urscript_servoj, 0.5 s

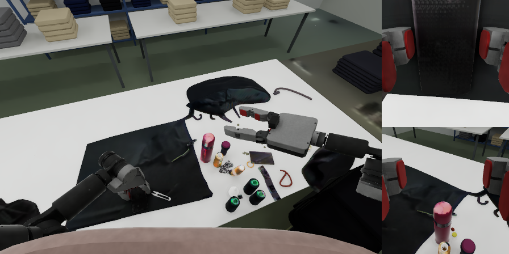R joints -89 30 -140 116 -5 2 -140, 513 -178 440, 57 75 -35, 80 -60 0, 106. L joints -98 -107 118 -61 11 76 -52, 344 285 13, 1 0 -100, 28 -96 0, 92. Torso joints 292. Base. Camera 80 -2 952, 61 0 -79, 0 -100 0
servoj([-1.5568, 0.5221, -2.4508, 2.0226, -0.0869, 0.0399, -2.4413]) # right
rq_move(0) # right
servoj([-1.7122, -1.8601, 2.0656, -1.0655, 0.1862, 1.3264, -0.9027]) # left
rq_move(35) # left
set_torso([0.292])
set_base([0.000, 0.000, 0.0000])

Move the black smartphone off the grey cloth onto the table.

servoj([-1.7085, -1.8576, 2.0658, -1.0757, 0.1877, 1.3416, -0.9051]) # left
rq_move(160) # left
set_base([0.000, 0.000, 0.0001])
